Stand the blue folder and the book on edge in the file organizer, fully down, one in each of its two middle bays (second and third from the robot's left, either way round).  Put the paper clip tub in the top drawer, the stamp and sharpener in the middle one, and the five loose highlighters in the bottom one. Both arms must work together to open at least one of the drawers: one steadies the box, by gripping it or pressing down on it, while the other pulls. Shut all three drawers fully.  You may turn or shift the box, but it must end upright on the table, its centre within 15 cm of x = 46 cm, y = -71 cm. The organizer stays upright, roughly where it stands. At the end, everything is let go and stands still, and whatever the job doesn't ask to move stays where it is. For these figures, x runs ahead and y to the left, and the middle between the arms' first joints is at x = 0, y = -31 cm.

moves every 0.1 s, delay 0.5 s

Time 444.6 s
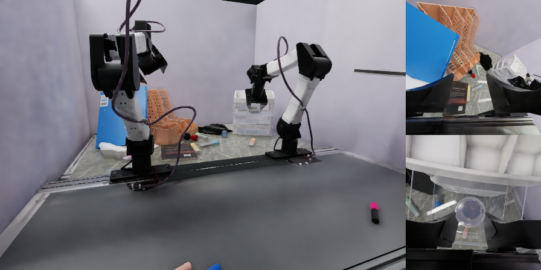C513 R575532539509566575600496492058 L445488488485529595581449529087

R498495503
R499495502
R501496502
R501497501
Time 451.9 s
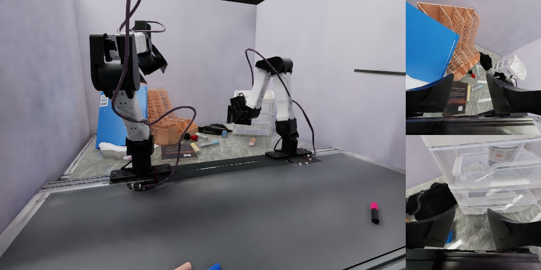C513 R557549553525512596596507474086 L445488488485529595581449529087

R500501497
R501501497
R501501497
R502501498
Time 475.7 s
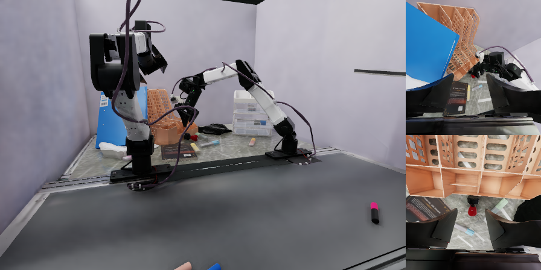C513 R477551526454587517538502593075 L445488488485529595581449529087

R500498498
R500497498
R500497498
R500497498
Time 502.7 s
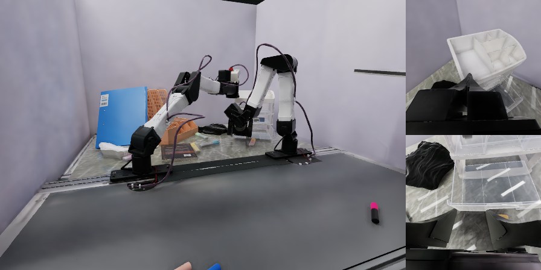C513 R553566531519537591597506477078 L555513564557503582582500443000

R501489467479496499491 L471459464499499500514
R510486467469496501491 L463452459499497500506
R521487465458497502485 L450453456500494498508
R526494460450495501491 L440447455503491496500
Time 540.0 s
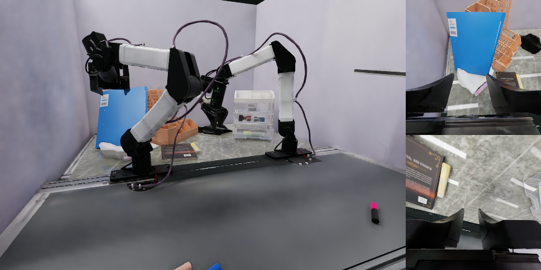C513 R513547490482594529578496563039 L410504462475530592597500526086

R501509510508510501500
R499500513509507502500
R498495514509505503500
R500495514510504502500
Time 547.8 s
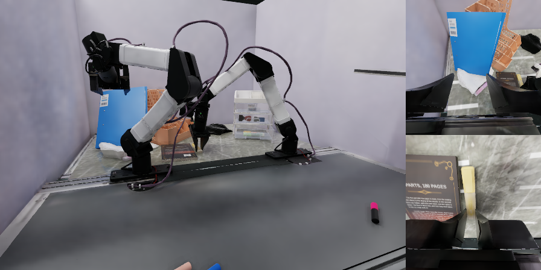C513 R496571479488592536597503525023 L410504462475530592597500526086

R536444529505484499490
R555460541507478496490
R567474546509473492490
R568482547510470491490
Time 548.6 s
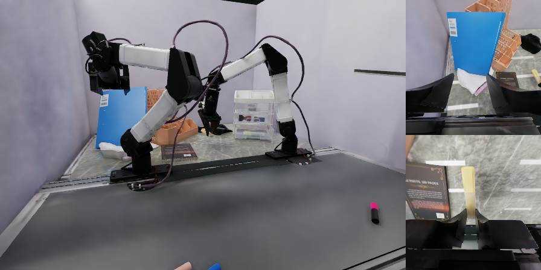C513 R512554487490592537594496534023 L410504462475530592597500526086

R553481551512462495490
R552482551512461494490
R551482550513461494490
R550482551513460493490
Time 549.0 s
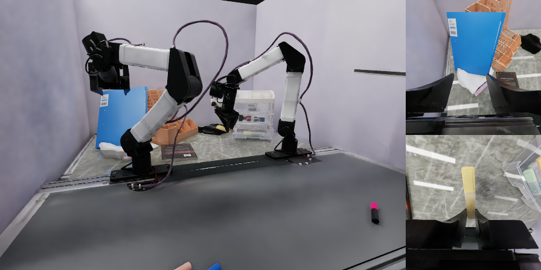C513 R535552501490591541583485554023 L410504462475530592597500526086

R550482551513459493490
R548482552513458493490
R547482551514458494490
R527491543512464496490
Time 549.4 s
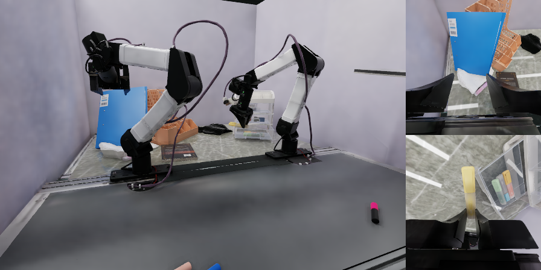C513 R556550515486589543566476571023 L410504462475530592597500526086

R509499537511471498490
R493508532511478500490
R489515529510485502490
R492522525509491503490
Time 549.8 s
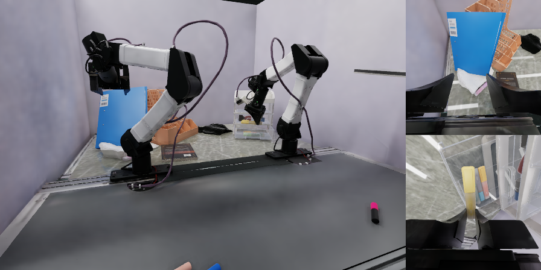C513 R577548529482589543545468584023 L410504462475530592597500526086

R495524522507494503490
R496515522508495503490
R495507522509496503490
R494498519508496503490
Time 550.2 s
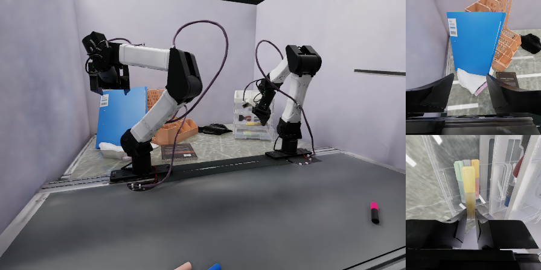C513 R583552536476588541524464590023 L410504462475530592597500526086

R494495515507496503490
R495492512506496503490
R495492510505497503490
R495493509504497503490
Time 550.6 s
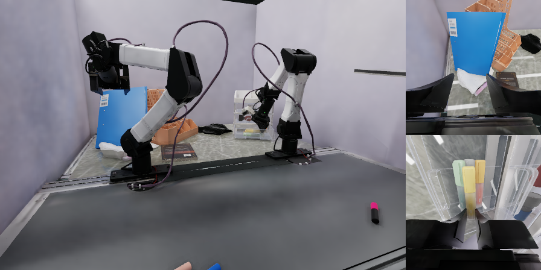C513 R583562538475588540521464591022 L410504462475530592597500526086

R495493508504497503490
R496494508504497502490
R497494506503498501490
R498495505
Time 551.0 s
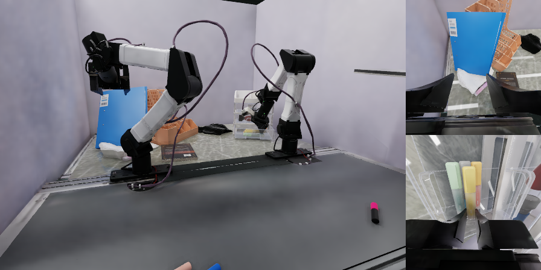C513 R583563541474587543521462590022 L410504462475530592597500526086

R499497503
R499497503
R500497503
R500497502
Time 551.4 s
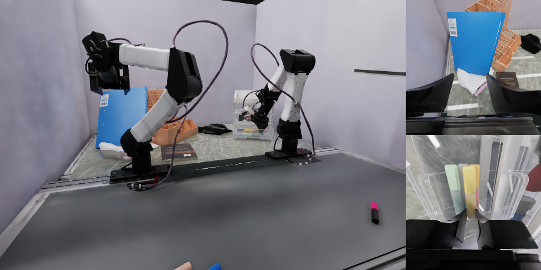C513 R582563542472585544520460590022 L410504462475530592597500526086

R500497502
R500497502
R500497502
R500498502
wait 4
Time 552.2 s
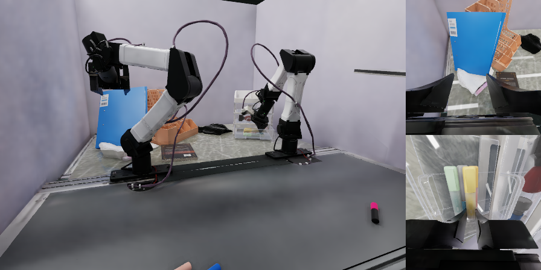C513 R582562542471585545519459589022 L410504462475530592597500526086

R500500499500500500514
R500500499500500500512
R500500499500500500512
hold
R500485495
R499470491
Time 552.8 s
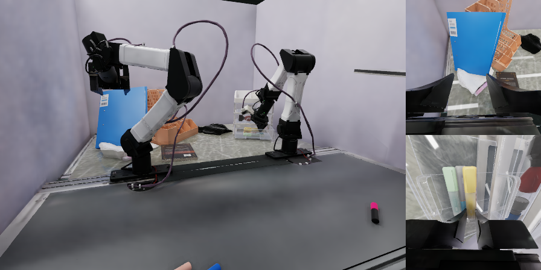C513 R582562543471584545519459589022 L410504462475530592597500526086

R488457481499498501500
R477450474499496502500
R456466461495491504500
R443486452490489505500
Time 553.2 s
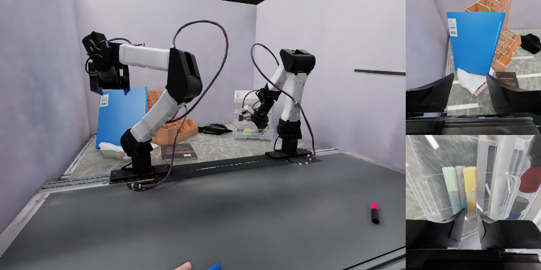C513 R582562543471585545519459589034 L410504462475530592597500526086

R436500447488488505500
R434503448487489505500
R435499451489490506500
R436496455491491506500
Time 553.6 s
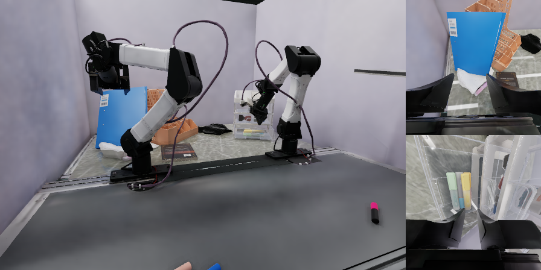C513 R577548541468582548516455588034 L410504462475530592597500526086

R436493459493492506500
R435494461493492506500
R434497463492492505500
R433498465493492506500
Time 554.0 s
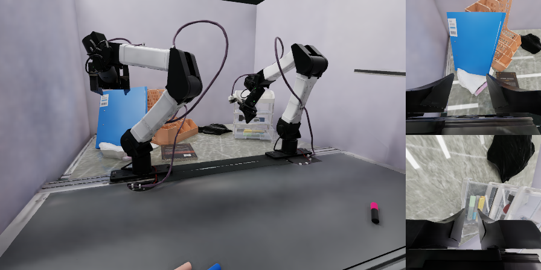C513 R555545527456583533500463593034 L410504462475530592597500526086

R431498466493491506500
R430498465494490507500
R427500465494490508500
R426502463493489509500
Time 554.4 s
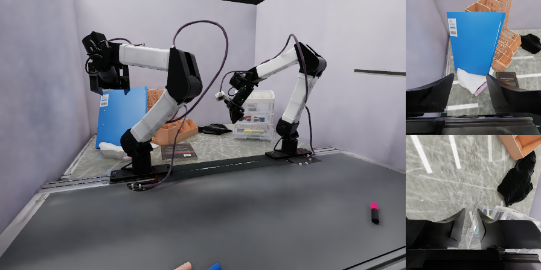C513 R534543512447582519485469594034 L410504462475530592597500526086

R425504462493488509500
R424504461493487509500
R423504460493487510500
R424505459492486510500
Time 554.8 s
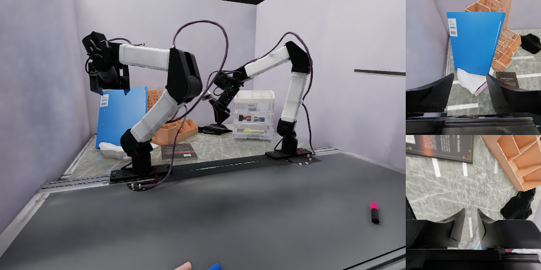C513 R513543500442581506473473593034 L410504462475530592597500526086

R425506458492486509500
R425506458492485509500
R425506457492485509500
R426506455492484508500
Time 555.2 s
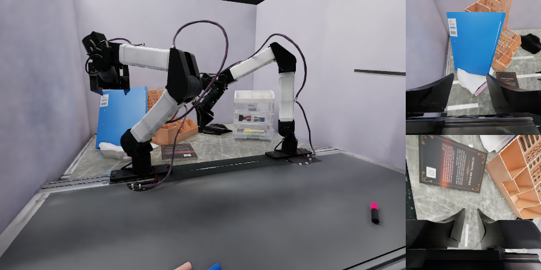C513 R491545489438578493461476589034 L410504462475530592597500526086

R429507455492484508500
R432508455492484507500
R445514460493488504500
R454519464495491501500
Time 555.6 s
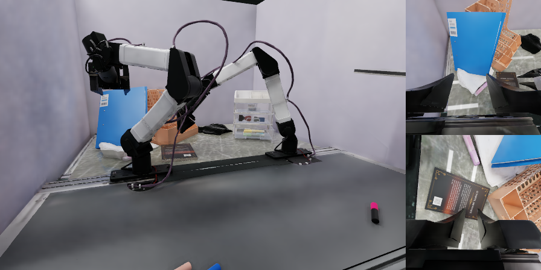C513 R468548477434572479449477583034 L410504462475530592597500526086

R464525469496494498500
R468527472497497497500
R482522480497498496500
R495517486497500495500
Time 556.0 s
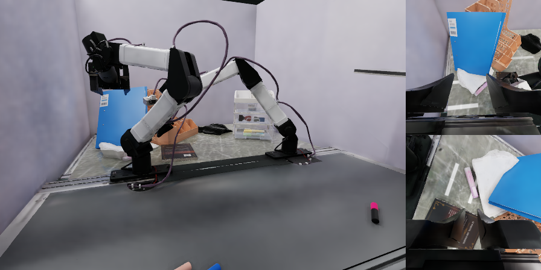C513 R444549466431564466440476576034 L410504462475530592597500526086

R504511493497501495500
R504505496498501497500
R502503497498501498500
R502503497498501498500
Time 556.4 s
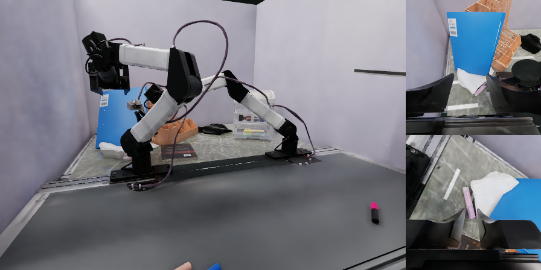C513 R430554458431561460436475572034 L410504462475530592597500526086

R502503497
R501503497
R501503497
R501503497
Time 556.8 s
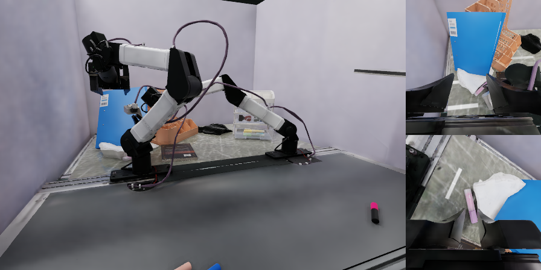C513 R429556456433562460435477572034 L410504462475530592597500526086

R501502498
R501503499
R501502499
R501502500
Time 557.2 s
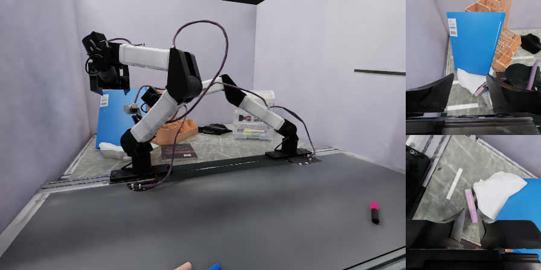C513 R429557456433563460436479573034 L410504462475530592597500526086

R501502500
R501502500
R501502500
R501502500
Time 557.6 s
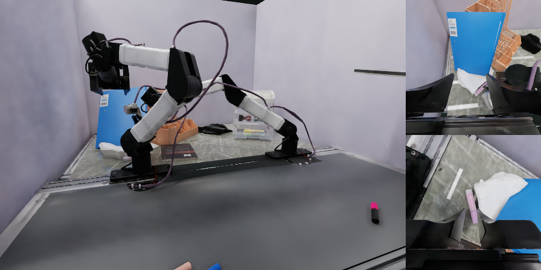C513 R429557455434563459435479573034 L410504462475530592597500526086

R501502500
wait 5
R497504500
R494510499500498500500
R492515499
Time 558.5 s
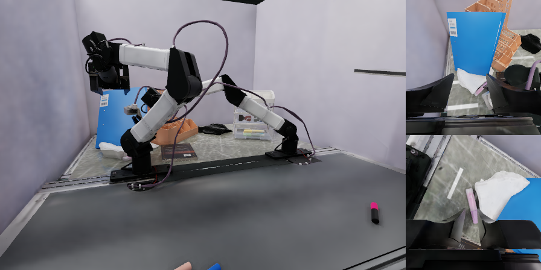C513 R430557455434563459435480573034 L410504462475530592597500526086

R490519498
R493513499
R494502499
R494492500501498504500
R493488500501498504500
R493488500501499504500
R494489500501499504500
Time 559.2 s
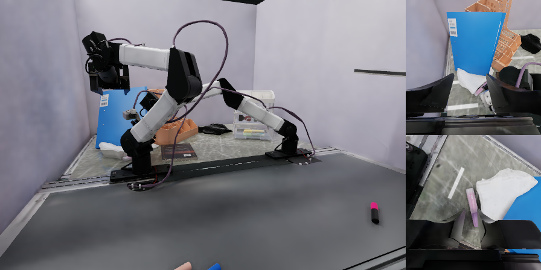C513 R429563455436564458434482573034 L410504462475530592597500526086

R498497500
R500502500
R500502500
R500502500
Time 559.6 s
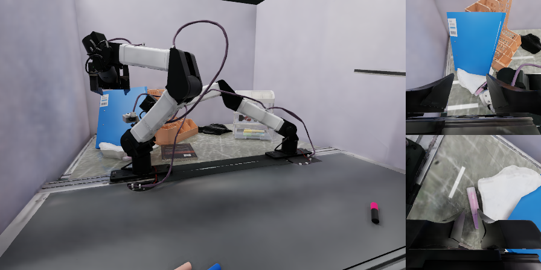C513 R428564455436564458434482573034 L410504462475530592597500526086

R500502500
R500502500
R500502500
R500502500
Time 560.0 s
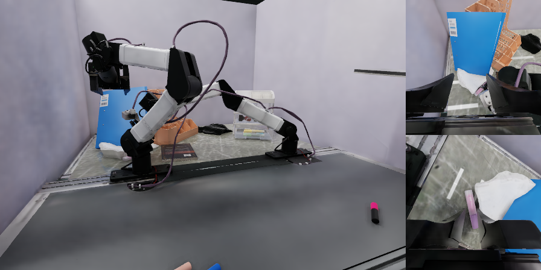C513 R427562455435563458434480572034 L410504462475530592597500526086

R501502500
R501502500
R501503500
R501503499
R502503500
R502503500
R501502500
hold
R499497500
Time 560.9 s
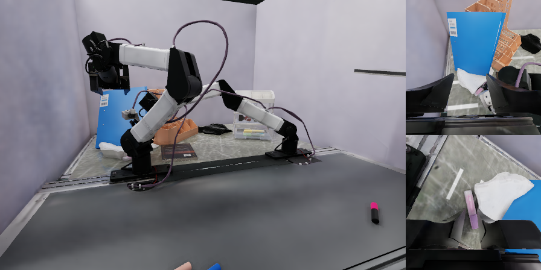C513 R427562455434562458434479572034 L410504462475530592597500526086

R499497500
R499497500
R499500501
R498503501
R497506501
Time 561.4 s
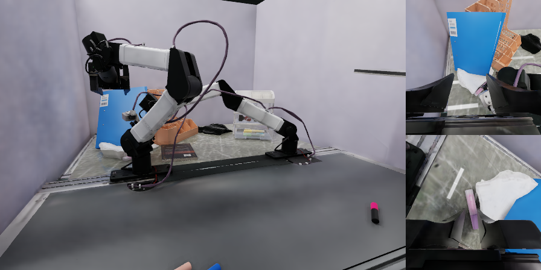C513 R427563455435563458434480572034 L410504462475530592597500526086

R497509502
R496512502
R496511503
R496510503
R496510503
R496507503
R497507503
R499507503
R499505503
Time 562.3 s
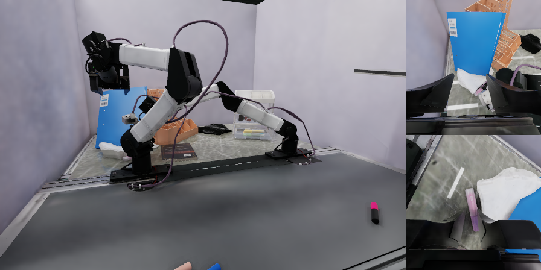C513 R427567455436564458433481572034 L410504462475530592597500526086

R499503503
R499503503
R499503503
R500504502
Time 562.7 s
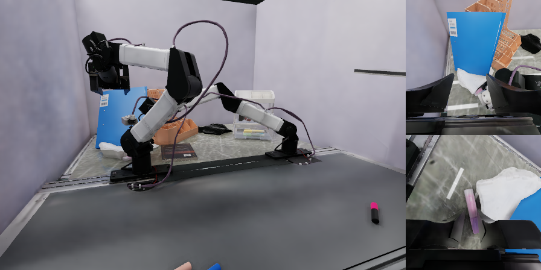C513 R427568455435563458434480572034 L410504462475530592597500526086

R500503502
hold
hold
hold
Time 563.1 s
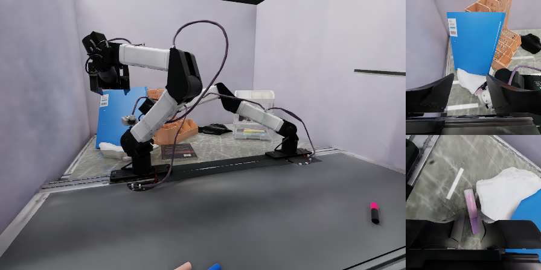C513 R426568455435563458434479572034 L410504462475530592597500526086

R500500500501500500467
R500499500501500500467
R500500500500500500477
R500500501500500500477
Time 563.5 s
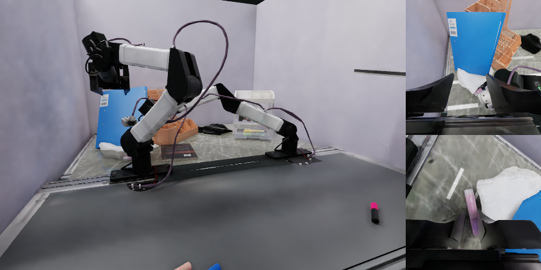C513 R426569455435563457433480572034 L410504462475530592597500526086

R500500501500500500477
R500499500
hold
hold
